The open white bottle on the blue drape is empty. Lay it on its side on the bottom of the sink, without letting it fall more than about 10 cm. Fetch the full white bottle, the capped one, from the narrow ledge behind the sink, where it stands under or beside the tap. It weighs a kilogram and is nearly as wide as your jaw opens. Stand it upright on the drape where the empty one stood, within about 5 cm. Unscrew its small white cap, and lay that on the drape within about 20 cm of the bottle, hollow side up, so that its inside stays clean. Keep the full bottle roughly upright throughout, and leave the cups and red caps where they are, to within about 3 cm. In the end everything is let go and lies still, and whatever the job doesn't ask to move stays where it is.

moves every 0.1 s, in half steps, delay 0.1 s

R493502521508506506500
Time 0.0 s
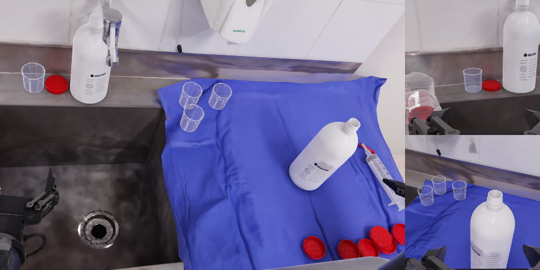C552 R640647354455560566582497558089e662615215 L470685355494527596600501506089e478664194

R485504541519510512500
R475506544520510515500e491518496
R478504536516510513500e497502497
R481510524511506511500
R486506512506502507500
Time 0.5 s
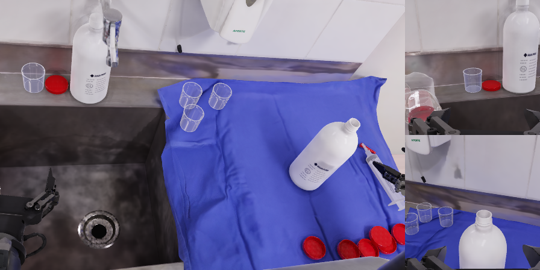C552 R637648363457545578587498550089e660619215 L470685355494527596600501506089e478664194

R490502513507504505500
R493500517507504505500e500502500
R487502514507502505500e501500503
R491504511505502504500
R492504509505502504500
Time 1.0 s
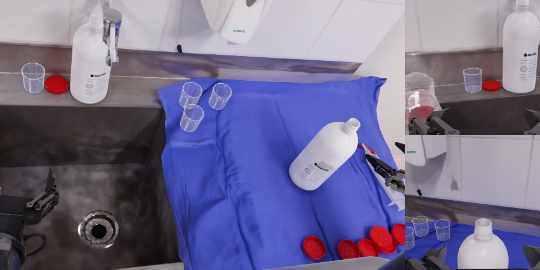C552 R635649367457539581588499547089e660621215 L470685355494527596600501506089e478664194

R493500510506502502500
R496500509504504502500
R494500508505502504500
R491498507
R497500503
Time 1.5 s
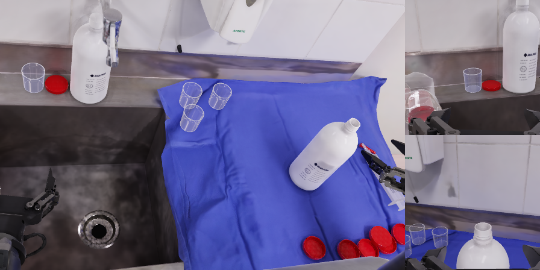C552 R633649369458535583589499546089e660623216 L470685355494527596600501506089e478664194

hold
hold
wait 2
R491510527500502500460
R478520552500502500460
R465522557500498500467
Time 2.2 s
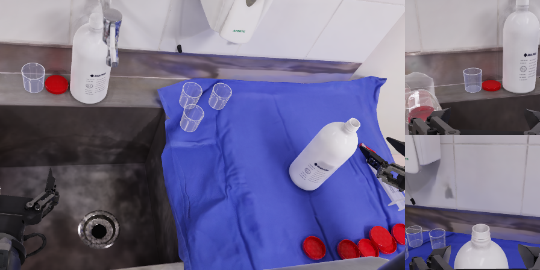C552 R632651374459535584590499544060e662624220 L470685355494527596600501506089e478664194

R464522559500498500486
R465524561
R467522558
R477510534500496500460
R489502511500498500460
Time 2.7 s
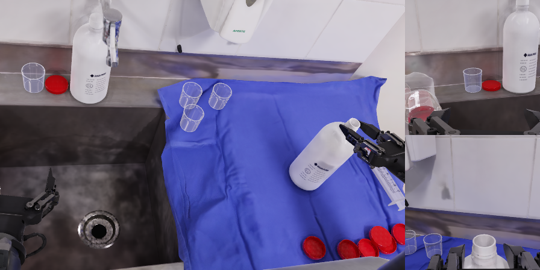C552 R625656386458535584589499545036e669627233 L470685355494527596600501506089e478664194

R499498502500500500464
R500500500500500500472
R498500499500500500472
R498500499500500500472
R498452499
R500406500
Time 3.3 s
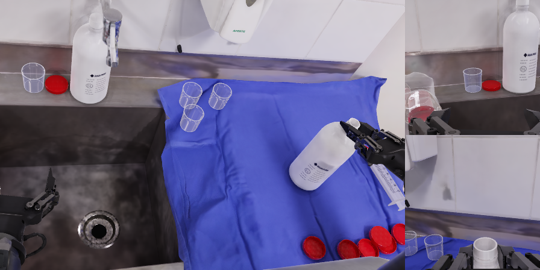C552 R626655386459537583590501544028e670627235 L470685355494527596600501506089e478664194

R497414503505498498490
R492460503505498498490
R492492499
R494492499
R494492499
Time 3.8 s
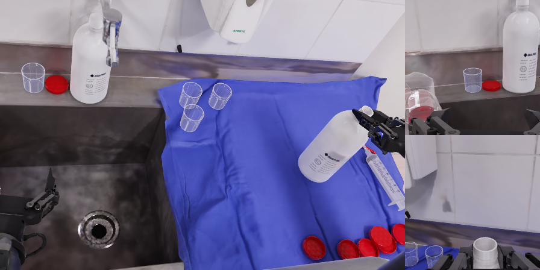C552 R626646387459536584590499544028e670627235 L470685355494527596600501506089e478664194

R496492500
R496494500
R497496501
R497496501
hold
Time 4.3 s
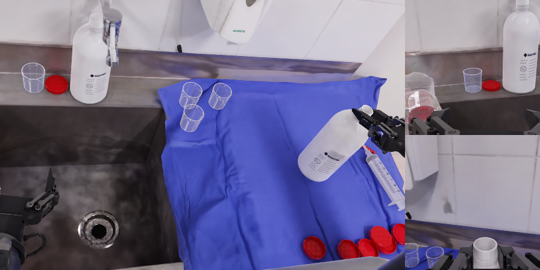C552 R625645387459536584590499545028e671626236 L470685355494527596600501506089e478664194

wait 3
R497498503e503496503
R485490511502496496490e513484516
R466484518502494490490e526464535
R443478528504490486490e537446555
R413478530503486484490e543434577
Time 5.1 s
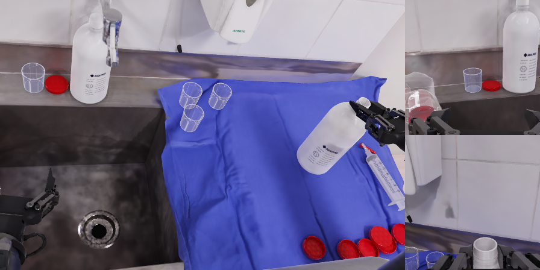C552 R620641390458536583588494547028e675620243 L470685355494527596600501506089e478664194

R387482530503482484490e545426599
R358486527503478484490e540424621
R332496516500474485490e529426641
R309506499498472488490e515434654
R294516478498470495490e497446664
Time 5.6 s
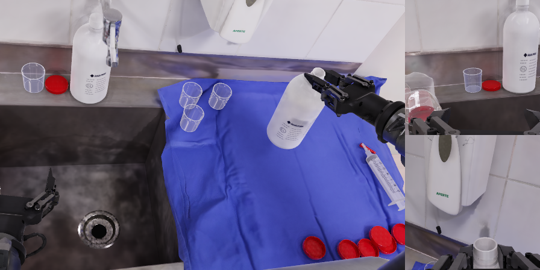C552 R587636397450539577579483560028e681605271 L470685355494527596600501506089e478664194

R287528455494470498490e481462666
R291538435491470501490e464480665
R297540416490470504490e450498657
R317538405488474503490e441510642
R339532399487476505490e436520625
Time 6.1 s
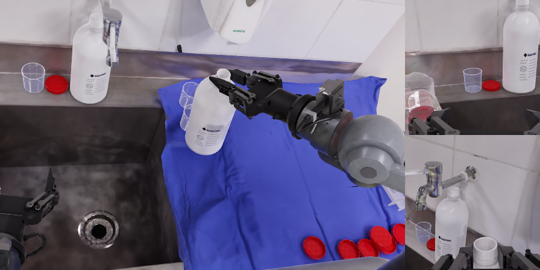C552 R540642383434542562565489576028e675600306 L470685355494527596600501506089e478664194

R363528398486478507490e437526602
R394522411489484506490e444528580
R422516432491488505490e453526558
R453510456495492502490e470518535
R482506481e487508514
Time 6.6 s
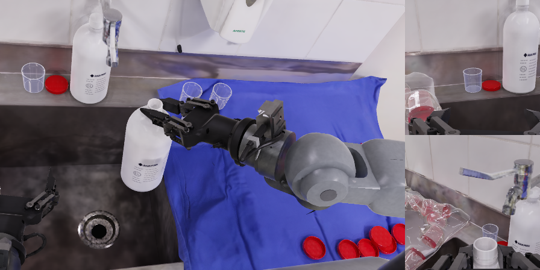C552 R517646365425543550555499584028e663605325 L470685355494527596600501506089e478664194

R497504497
hold
R502504501
R502504501
R502504501
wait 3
R501526498497506497490
R501552498492510494490
R497572488488510493490
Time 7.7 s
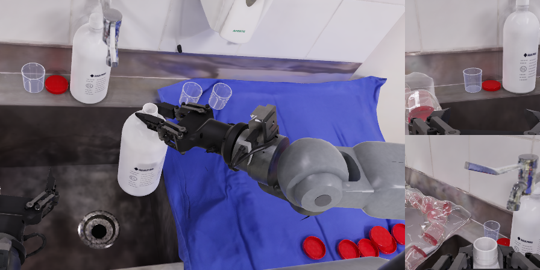C552 R517651365428546552558499581028e660607329 L470685355494527596600501506089e478664194

R499578493489512491490
R499582493489512491490
R496554494492508494490
R498554495492508494490
R501564498492512494490
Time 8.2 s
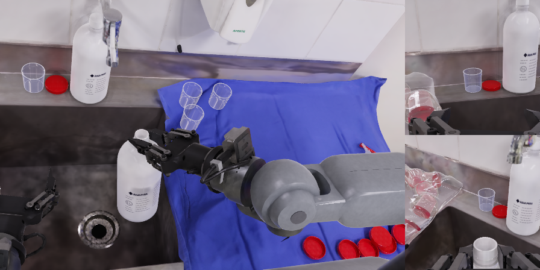C552 R517665363436554555566501575028e652613335 L470685355494527596600501506089e478664194

R502582494489514491490
R499554493492508492490
R497552492492508494490
R500564496490512493490
R501584494489514491490
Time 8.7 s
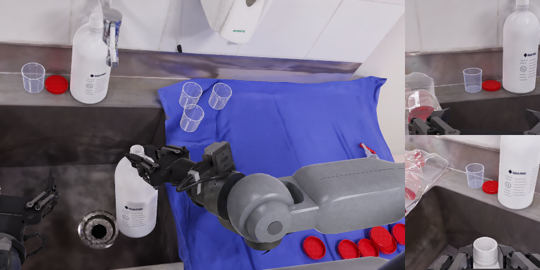C552 R517681362446562557573503568028e644620339 L470685355494527596600501506089e478664194

R498554495492508492490
R499554493492506492490
R501564498492512492490
R502582496489514491490
R499556493492508494490
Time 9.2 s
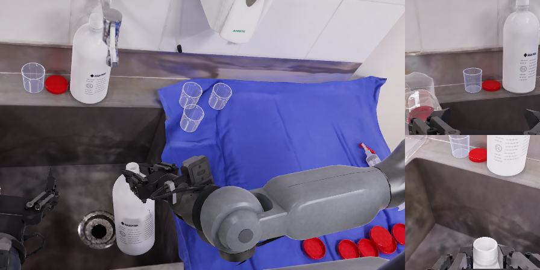C552 R517696361455569557580502560028e636628342 L470685355494527596600501506089e478664194

R500552496492508494490
R503566497491512492490
R502580494489514489490
R498552495494508493490
R496552498492508494490
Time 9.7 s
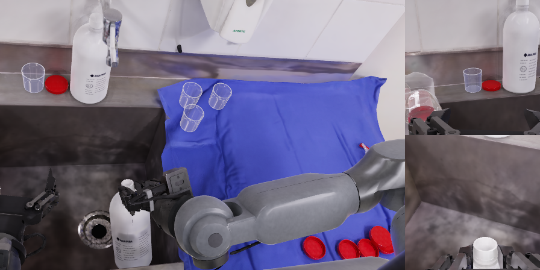C552 R517709360465575555585501553028e628635342 L470685355494527596600501506089e478664194

R500566504491512492490
R499580506489514491490
R497550503493508495490
R487538521493504495490
R478544541490502493490
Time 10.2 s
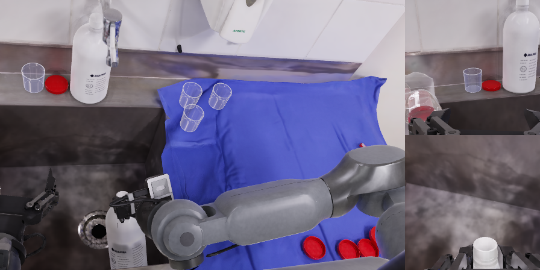C552 R516723361473581551588500547028e620640342 L470685355494527596600501506089e478664194

R476550557488504493490e459496515
R484526543495504496490e471492512
R484524543497502497490
R479542543491500496490
R480552557490500493490
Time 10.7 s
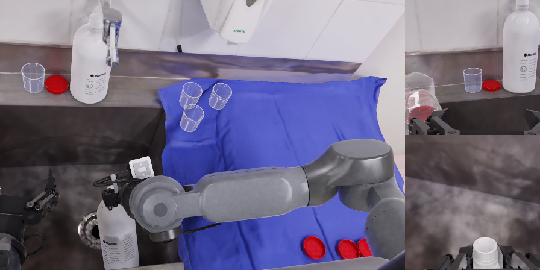C552 R510732371477586545589500546028e613641344 L470685355494527596600501506089e478664194

R490536535493502495490
R494546524493502495490
R492562525492500494490
R492576529492500494490
R498552514493502495490
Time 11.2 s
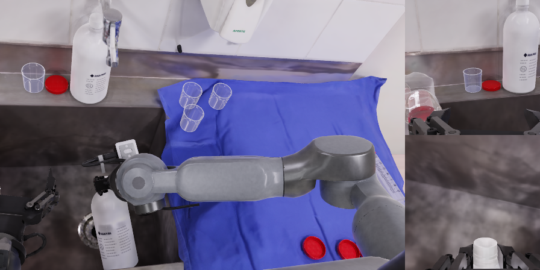C552 R506743381479589540589500546028e604642345 L470685355494527596600501506089e478664194

R501552509495502496490
R495558511
R497560512494500498490
R500544504
R505534504
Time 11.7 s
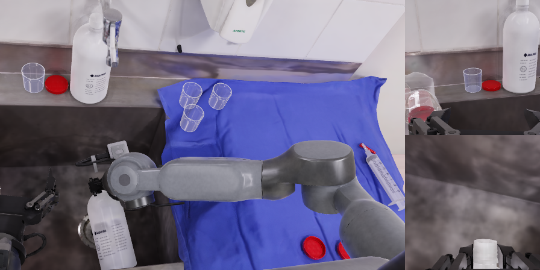C552 R504754384481591537589500545028e598646343 L470685355494527596600501506089e478664194

R504534502
R504534500
R504528500
R504524500e495518487
R504520502e495518487
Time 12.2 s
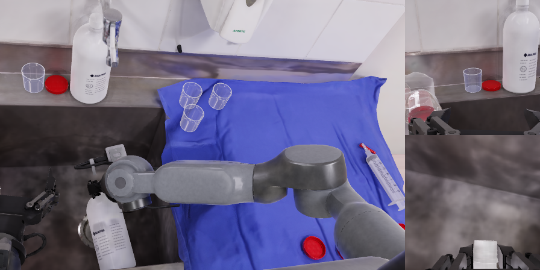C552 R504760385481591537589500546028e595648342 L470685355494527596600501506089e478664194

R504518500
R503516499
R503516499
R503516499
R503514499
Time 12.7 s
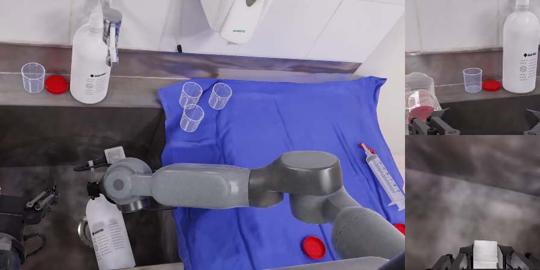C552 R504762385481591537589500545028e594650340 L470685355494527596600501506089e478664194

R503510499501500498514
R505506498501500498513
R505506498498500499511
R507506499
R507504499
